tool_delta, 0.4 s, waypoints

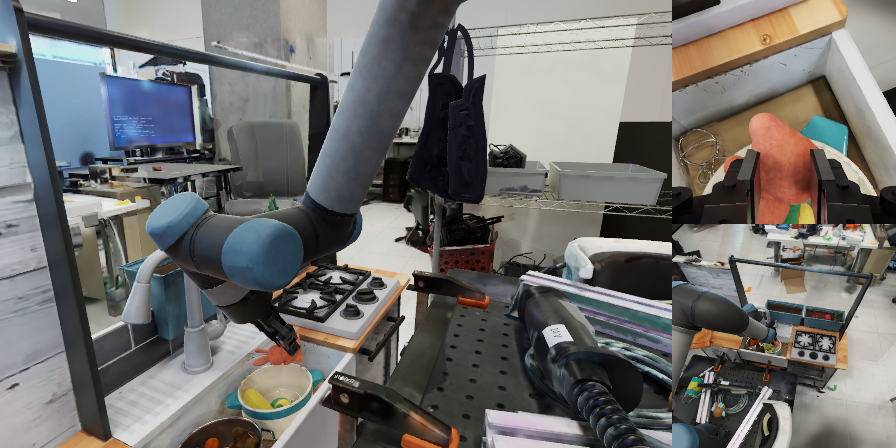R -85 349 576, 38 83 40, 68 5 -73, 22. Camera 502, 0 25 97, 100 0 0

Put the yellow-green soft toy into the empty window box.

R536465420487472542478
